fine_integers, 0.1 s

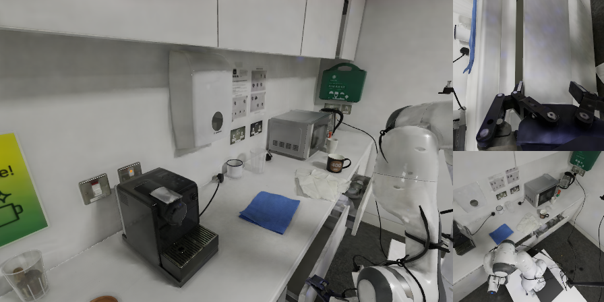R 332 222 -103, 70 -42 -58, -64 -1 -77, 88. Camera 226 789 590, 61 -71 -36, -76 -65 0
33222,22164,-10331,-16146,19707,-12390,8760

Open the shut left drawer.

26334,21963,-10810,-16898,20536,-12657,8760
